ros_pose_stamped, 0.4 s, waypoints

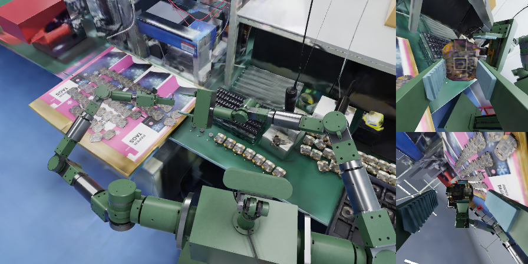R 509 316 230, 32 90 -29, -65 -1 -76, 73. L 519 374 216, 31 -92 -25, -69 -40 60, 44. Camera -264 66 1119, 58 14 -80, 23 -97 0
right_pose: {position: {x: 0.5094, y: 0.3163, z: 0.2295}, orientation: {x: -0.705, y: 0.383, z: 0.096, w: 0.590}}
right_gripper: {position: 0.0729}
left_pose: {position: {x: 0.5191, y: 0.3743, z: 0.2163}, orientation: {x: 0.760, y: -0.224, z: 0.349, w: 0.501}}
left_gripper: {position: 0.0436}

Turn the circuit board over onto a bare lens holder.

right_pose: {position: {x: 0.5136, y: 0.3241, z: 0.2304}, orientation: {x: -0.700, y: 0.387, z: 0.095, w: 0.593}}
right_gripper: {position: 0.0728}
left_pose: {position: {x: 0.5195, y: 0.3761, z: 0.2185}, orientation: {x: 0.760, y: -0.226, z: 0.351, w: 0.498}}
left_gripper: {position: 0.0303}
